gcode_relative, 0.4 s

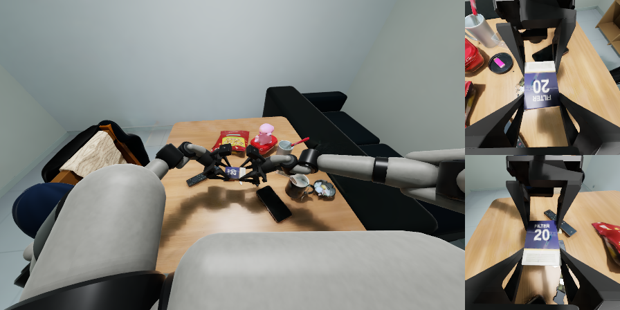R 431 22 138, 5 86 -51, 100 -6 0, 57. L 435 79 141, -8 -72 -69, -99 12 0, 57. Base. Camera 67 60 615, 70 0 -71, -1 -100 -1

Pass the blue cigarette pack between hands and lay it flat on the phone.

T1 G91 G1 X0.7 Y-0.1 Z-0.8 A0.0 B0.0 C0.0 S16.6
T2 G91 G1 X0.0 Y0.0 Z0.0 A0.0 B0.0 C0.0 S83.7
